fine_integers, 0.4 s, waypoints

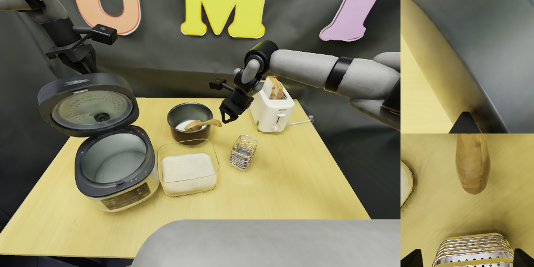R 549 -40 205, 19 22 -96, 77 -63 1, 48. L 493 341 389, 2 -17 -99, -100 1 -2, 0. Base. Camera 64 60 623, 69 0 -72, 0 -100 0
54881,-3981,20495,-27081,-12867,-4135,4842,49270,34134,38942,21340,-21531,2062,0,0,0,0

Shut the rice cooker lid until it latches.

51618,-6904,20688,-27661,-13649,-2089,4350,45185,32345,36240,21311,-21571,2030,0,0,0,0
